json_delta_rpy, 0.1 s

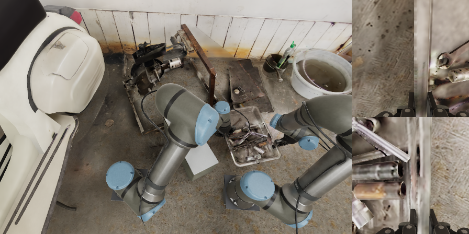R 300 -551 104, -7 25 -97, 27 -93 -26, 17. L 346 -249 103, -7 -29 -95, 27 -93 26, 17. Camera -161 48 1202, 49 2 -87, 7 -100 1

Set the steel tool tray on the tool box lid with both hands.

{"right": {"position": {"x": 0.9, "y": 3.4, "z": 4.6}, "rotation": {"roll": 0.1, "pitch": 0.0, "yaw": 0.5}, "grip": 0.00}, "left": {"position": {"x": -1.4, "y": 3.3, "z": 4.4}, "rotation": {"roll": 0.2, "pitch": -0.1, "yaw": 0.5}, "grip": 0.00}}
